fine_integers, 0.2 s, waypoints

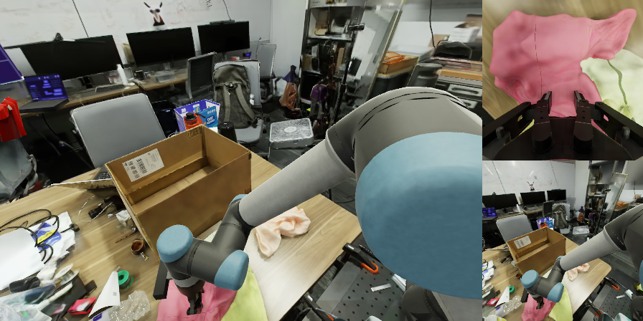R 548 274 49, -1 0 -100, 63 -78 0, 35. Camera 258 402 738, 48 -65 -59, -83 -55 -7
54815,27350,4872,-29593,-10485,84,3469

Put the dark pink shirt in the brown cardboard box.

54828,27368,10159,-29504,-10685,50,0
